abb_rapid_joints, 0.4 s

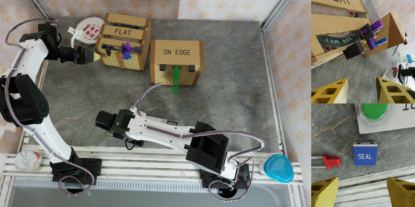R joints 71 119 94 -63 0 88, 124 78 63, 0 3 -100, -29 -96 -2, 64. L joints 14 120 98 -63 65 34, 433 235 167, 20 -88 -43, -51 -47 72, 37. Camera 10 -29 844, 32 2 -95, 3 -100 -1
T_ROB_R: MoveAbsJ [71.2,118.9,93.8,-63.5,0.0,87.8], vmax, fine, tool0;
T_ROB_R: g_MoveTo 64.0;
T_ROB_L: MoveAbsJ [14.3,119.6,97.7,-63.2,64.6,33.6], vmax, fine, tool0;
T_ROB_L: g_MoveTo 36.7;

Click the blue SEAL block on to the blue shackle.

T_ROB_R: MoveAbsJ [71.1,119.0,94.0,-64.4,0.2,87.8], vmax, fine, tool0;
T_ROB_R: g_MoveTo 64.4;
T_ROB_L: g_MoveTo 35.7;
